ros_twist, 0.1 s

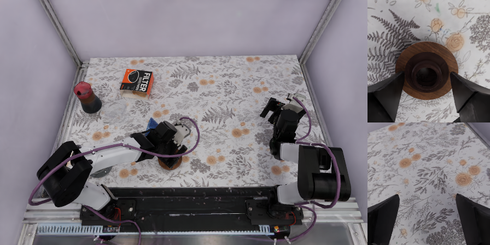R 376 -364 110, 93 -29 -22, -32 -94 -15, 87. L 208 79 37, 36 -39 -85, -73 -68 0, 69. Camera -181 9 953, 51 2 -86, 0 -100 -2

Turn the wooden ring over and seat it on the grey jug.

right_twist: {linear: {x: 0.000, y: 0.000, z: 0.000}, angular: {x: 0.00, y: 0.00, z: 0.00}}
right_gripper: {position: 0.087}
left_twist: {linear: {x: -0.007, y: -0.014, z: 0.002}, angular: {x: -0.08, y: -0.01, z: -0.02}}
left_gripper: {position: 0.068}
